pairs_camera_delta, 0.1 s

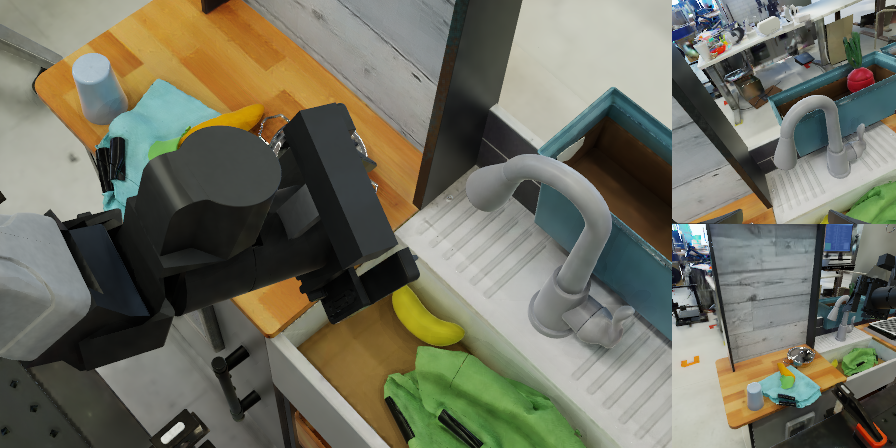R 34 -6 704, 81 -25 53, 39 90 -17, 74. Camera 822, 0 -47 -88

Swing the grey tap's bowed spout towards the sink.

position x=+33 y=+9 z=+36 rotation rx=+1.2 ry=-0.2 rz=+3.6
